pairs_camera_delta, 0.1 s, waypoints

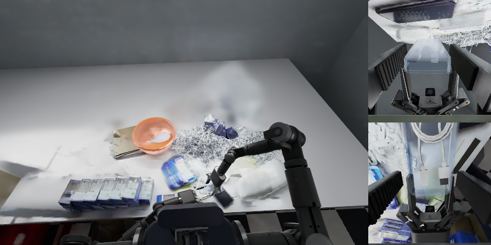R 164 424 1194, -22 71 67, 37 69 -62, 73. L 150 442 1205, 90 -12 43, -38 -71 60, 59. Camera 1280, -1 -67 -74

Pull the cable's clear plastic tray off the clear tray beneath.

R: position x=-3 y=+1 z=-2 rotation rx=-0.7 ry=-0.4 rz=-0.3 grip=+2 | L: position x=+0 y=+0 z=+1 rotation rx=+0.0 ry=-0.2 rz=-0.5 grip=-11
